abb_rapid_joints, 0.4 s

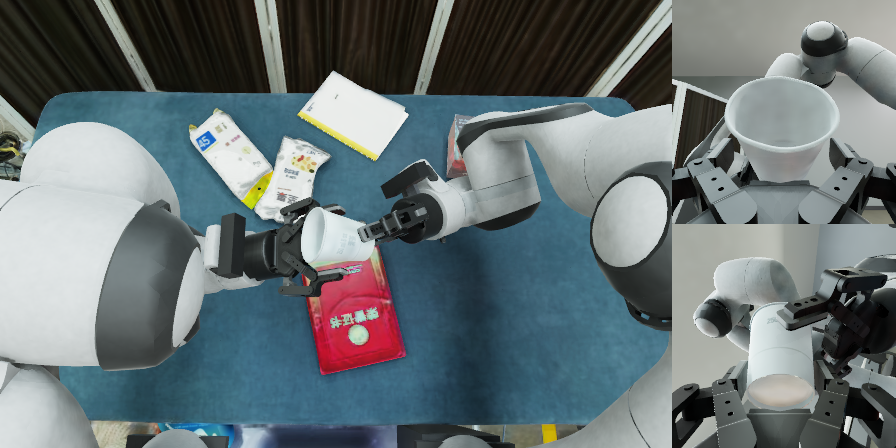R joints -22 36 18 -127 61 62 -125, 342 -44 270, -45 77 45, -3 50 -87, 58. L joints -28 27 24 -151 -103 50 128, 339 -22 276, 4 -87 49, -100 -5 0, 85. Camera 135 -15 873, 36 0 -93, 2 -100 1
T_ROB_R: MoveAbsJ [-22.1,36.5,17.6,-126.8,60.9,61.6,-124.8], vmax, fine, tool0;
T_ROB_R: g_MoveTo 57.6;
T_ROB_L: MoveAbsJ [-27.6,27.3,24.0,-151.2,-102.8,50.4,128.2], vmax, fine, tool0;
T_ROB_L: g_MoveTo 85.0;

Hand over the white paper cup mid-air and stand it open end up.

T_ROB_R: MoveAbsJ [-22.2,36.5,17.6,-126.8,60.8,61.6,-124.8], vmax, fine, tool0;
T_ROB_R: g_MoveTo 57.9;
T_ROB_L: MoveAbsJ [-27.5,27.3,23.9,-151.2,-102.8,50.2,128.2], vmax, fine, tool0;
T_ROB_L: g_MoveTo 66.0;
